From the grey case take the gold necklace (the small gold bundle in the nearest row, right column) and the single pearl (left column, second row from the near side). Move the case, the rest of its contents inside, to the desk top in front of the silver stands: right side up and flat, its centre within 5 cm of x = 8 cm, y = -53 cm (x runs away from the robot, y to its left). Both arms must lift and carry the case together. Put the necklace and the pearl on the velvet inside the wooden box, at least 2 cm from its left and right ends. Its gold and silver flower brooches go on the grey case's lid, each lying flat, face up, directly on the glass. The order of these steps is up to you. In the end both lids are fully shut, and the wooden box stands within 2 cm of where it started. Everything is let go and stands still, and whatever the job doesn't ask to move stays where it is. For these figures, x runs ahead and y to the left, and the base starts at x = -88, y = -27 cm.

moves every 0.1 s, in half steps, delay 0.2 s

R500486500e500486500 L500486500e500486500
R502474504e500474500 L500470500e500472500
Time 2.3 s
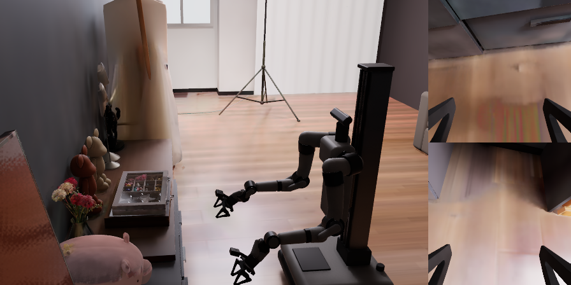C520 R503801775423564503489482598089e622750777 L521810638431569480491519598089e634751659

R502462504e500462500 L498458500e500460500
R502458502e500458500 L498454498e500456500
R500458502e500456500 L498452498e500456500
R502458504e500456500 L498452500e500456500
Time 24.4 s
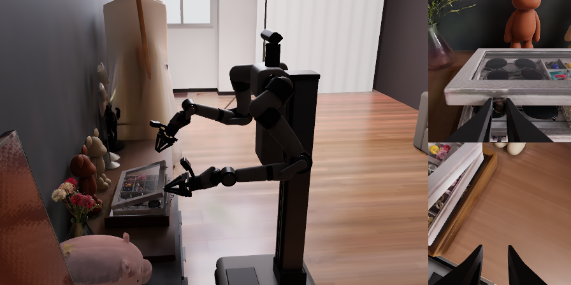C520 R433682710443576468452500587025e537650750 L451682618402521494493500600014e581660624

L448400494501500490500
L440402495501500490500
L436406494501500490500
L430410494501500490500e387498504
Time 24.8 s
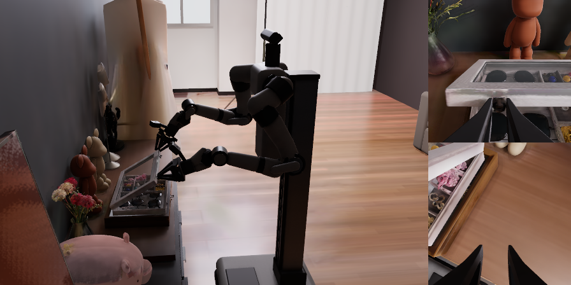C520 R433682710444576468451500587025e537650750 L444670617406532494494500600014e573660622

L426416493501500488500e379490511
L424426493501500490500
L424436495501500490500
L448454497501500494500
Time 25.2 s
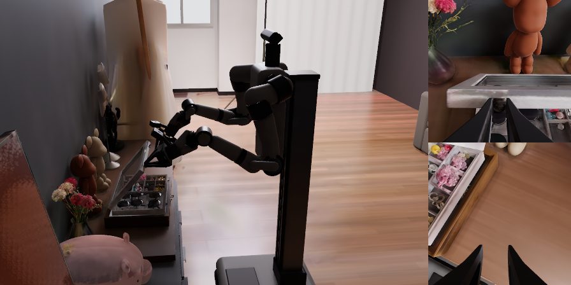C520 R433682710444576468451500587025e537650750 L430657616411545494494500600014e551659622

L444458497503500494500
L434464496503500490500
L448464497501500494500
L450472497501500494500
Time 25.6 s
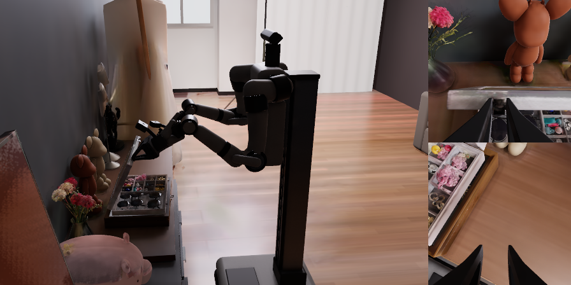C520 R433682710444576468451500587025e536650750 L419651616415553495494500600014e535654622

L436478496503500490500e428454514
L424478497503500486500e416440514
L428484495503500488500
L430492498501500488500
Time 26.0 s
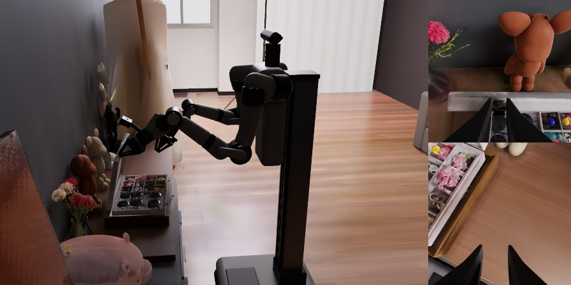C520 R433682710444576468451500587025e536650750 L409648615419558495494500600014e522647622

L438498496501500488500
L460496498503500494500
L468498499503502494500
L466506499503502494500
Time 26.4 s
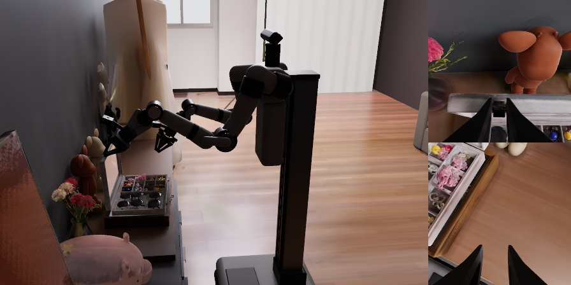C520 R433682710444576468451500587025e536650750 L396648614425566494493501600014e508634623

L468506499503500492500
L474502500
L484502501
L486500501502500498500
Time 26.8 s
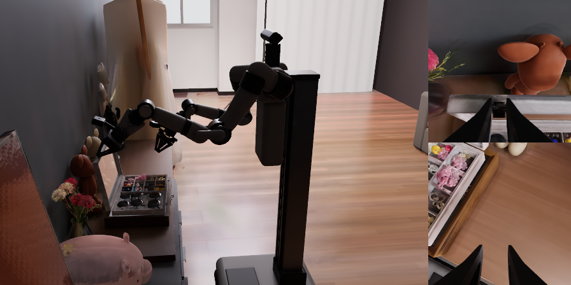C520 R433682710444576468451500587025e536650750 L390648614427569495493501600014e504628624

L486504501
L486506501502502496500
L486504501
L486506501502500496500
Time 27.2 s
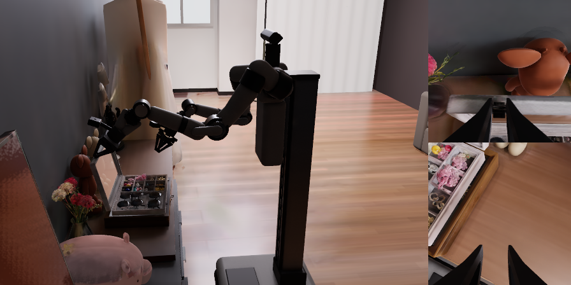C520 R433682710444576468451500587025e536650750 L388649614428569495494501600014e501624624

L490504501
L496504502
hold
hold
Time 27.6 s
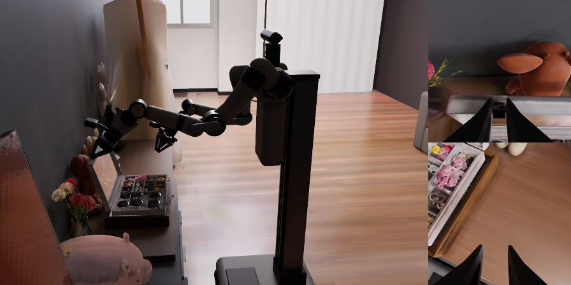C520 R433682710444576468451500587025e536650750 L386650614429570495493501600014e499621625

hold
L502504502
hold
hold
L500500502502502498514
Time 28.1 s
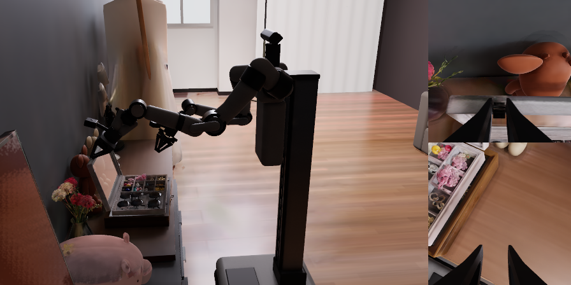C520 R433682710444576468451500587025e536650750 L386650614429570495493501600014e499620625

L500498502502502498511
L500498500500500500507
L500498496
L500498496
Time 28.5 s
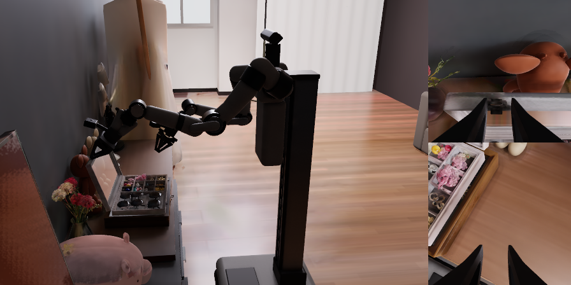C520 R433682710444576468451500587025e536650750 L385650614429571497494499600024e499620625

hold
R499500494502504498500 L506480497
R497502488502508496500 L512464499
R495506471501514492500 L548470500
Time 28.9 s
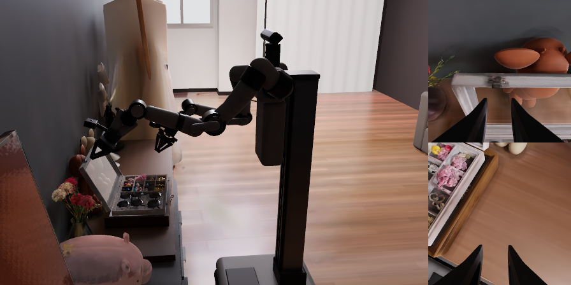C520 R433682710444577469452500588025e536651748 L386650614429571497494499600024e500622625

R487504463501520492500 L582486503
R482504450501526492500 L605544493499500490500
R483506442503528490500 L610586480500498482500
R482506434501530486500 L595606466500498476500
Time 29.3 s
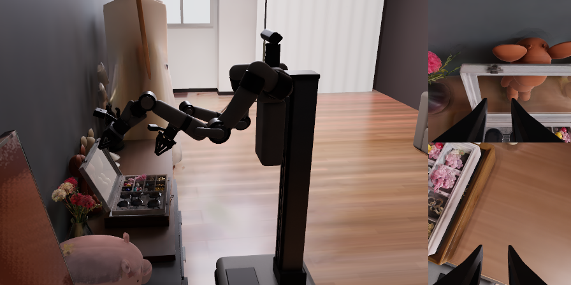C520 R432685705445581479465501594025e532654736 L398644616428570497495499600024e506631623

R480504432501532486500 L577610467500500476500
R479502436501530490500 L567608466500500476500
R485502437501526490500 L569610470502502476500
R490508453501518490500 L565604473504502478500
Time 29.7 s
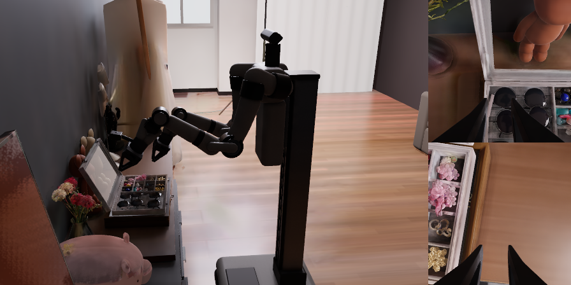C520 R429688693450587493487500599025e526655713 L415666609441581495493501600024e517642619

R493512459499510492500e488478429 L559594473502500480500
R494516473501506492500e490480449 L538576483502500480500
R497518468497502492500 L521564494502502480500
R494514477499500494500 L506546501501502484500
